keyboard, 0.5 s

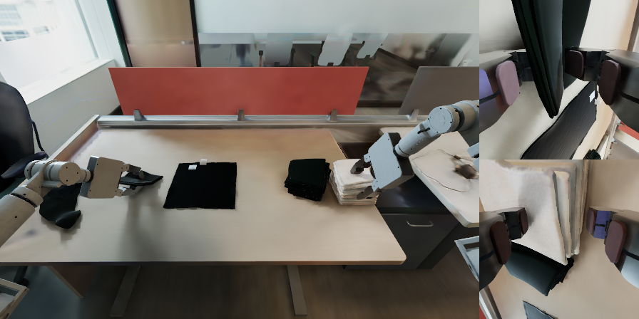R 491 656 687, 1 90 44, -3 44 -90, 99. L -473 743 801, 24 71 66, 24 -70 67, 16. Base. Camera 766, 0 61 79, 100 0 0

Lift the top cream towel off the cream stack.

R> f1 s1 x1 L> a1
